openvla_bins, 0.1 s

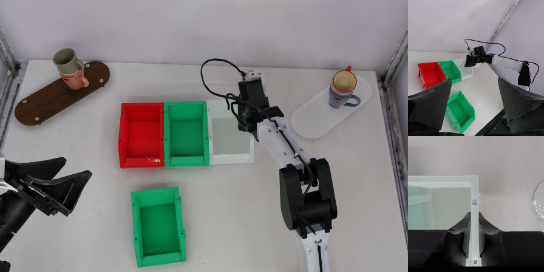R 124 -42 1343, -3 -18 98, 100 -4 2, 10. L -249 59 875, 55 -78 30, 70 23 -68, 83. Camera 1196, 0 -51 -86

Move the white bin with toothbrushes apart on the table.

128 124 121 128 128 128 0 128 128 128 128 128 128 255
